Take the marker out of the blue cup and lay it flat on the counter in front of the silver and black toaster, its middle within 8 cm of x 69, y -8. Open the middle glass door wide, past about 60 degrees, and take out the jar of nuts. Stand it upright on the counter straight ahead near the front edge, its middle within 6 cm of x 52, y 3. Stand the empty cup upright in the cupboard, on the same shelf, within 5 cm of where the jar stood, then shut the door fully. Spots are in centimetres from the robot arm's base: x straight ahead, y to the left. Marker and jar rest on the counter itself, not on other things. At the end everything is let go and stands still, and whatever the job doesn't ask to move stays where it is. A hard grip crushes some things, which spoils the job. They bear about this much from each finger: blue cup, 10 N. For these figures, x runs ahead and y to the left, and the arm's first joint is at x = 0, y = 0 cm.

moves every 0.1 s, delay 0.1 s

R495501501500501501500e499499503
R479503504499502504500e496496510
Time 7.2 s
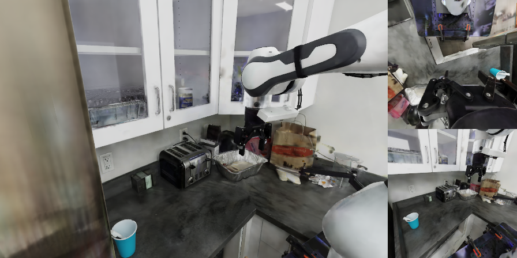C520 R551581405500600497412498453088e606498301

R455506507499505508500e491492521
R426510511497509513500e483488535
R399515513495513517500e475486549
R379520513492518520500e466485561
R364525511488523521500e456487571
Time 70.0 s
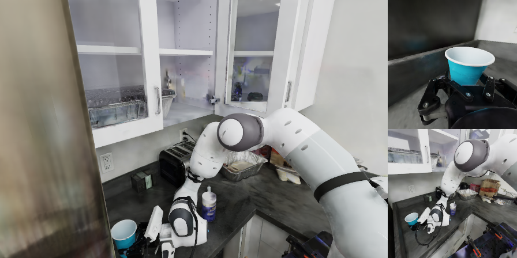C520 R427673393403523506506499600081e538550381

R498504499
R498503499
R499502499
hold
hold
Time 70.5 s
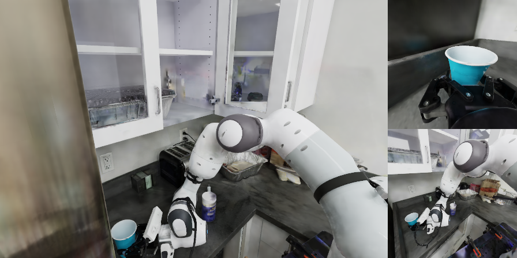C520 R426673393403524506506500600081e538551381

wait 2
R501497500
R500495500
R500488499
R500482499
R500473499
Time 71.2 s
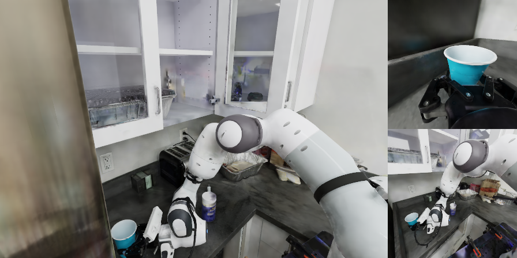C520 R426673393403524507507500600081e538549380

R502466498
R504466496
R506469494
R508478494
R508486494
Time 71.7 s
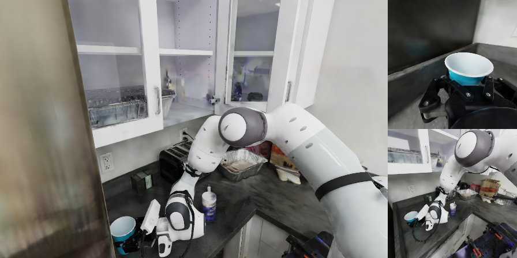C520 R424664394403524506507500600081e539545379

R508491494
R508493495
R507493495
R507493496
R506493497
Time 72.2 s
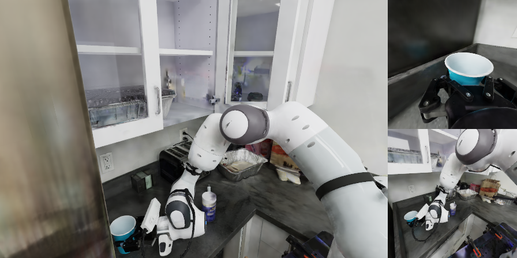C520 R425664393403525506506501600081e539543378

R505493498
R503495500
R501498500
hold
hold
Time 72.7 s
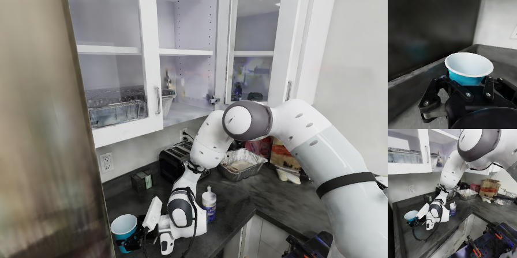C520 R427662393403525506507501600081e541541378

R498502500
R498501501
R499502501
R499502501
R499502501
R499502501
R499502501
R502497503
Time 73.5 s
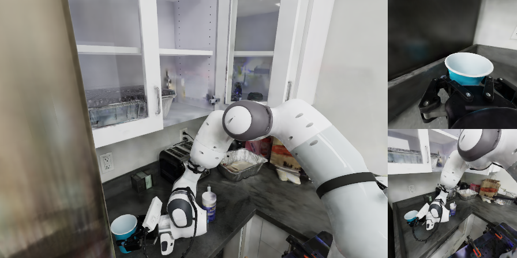C520 R427662393403525506506500600081e541540379

R505492505
R516479510
R525465515
R537449518
R546436519
R552429518498496500500
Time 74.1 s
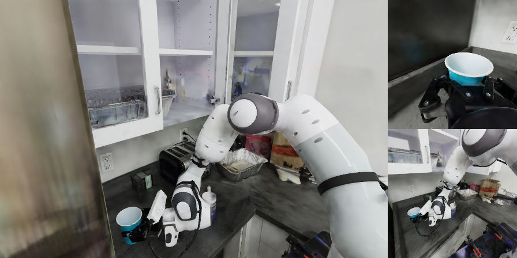C520 R433653401403524509509498600081e547533378

R555427516498496500500
R556427514498496499500
R555429513497497499500
R554430513497498499500
R553431514497499499500
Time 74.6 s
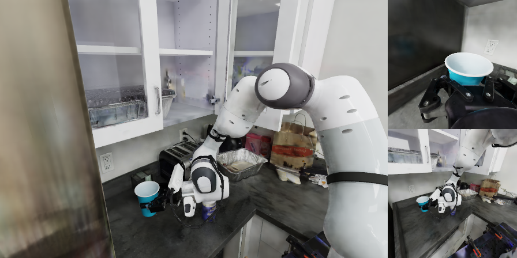C520 R450629412403523508508498600081e562514370

R553432517497501499500
R552433519497503498500
R551434523497506498500
R549435524497508498500
R548437527497510498500
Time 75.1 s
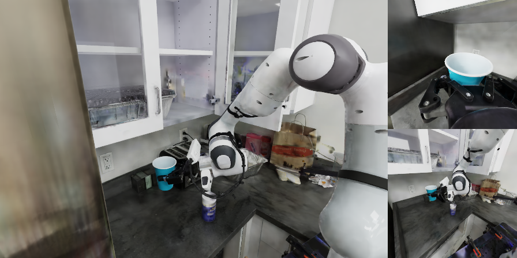C520 R465608423404522514514498599081e574502357

R546438529497511498500
R546439531497513498500
R545439533497514498500
R544439533497515498500
R544439534498515499500
